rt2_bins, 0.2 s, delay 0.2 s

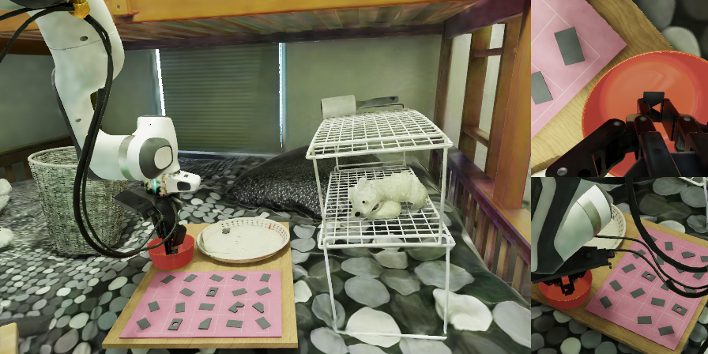R 444 325 43, 0 -1 -100, -20 98 -1, 18. Camera 225 -512 488, 50 82 -29, 85 -53 -4

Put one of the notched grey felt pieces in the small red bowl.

0 128 124 143 128 128 131 151
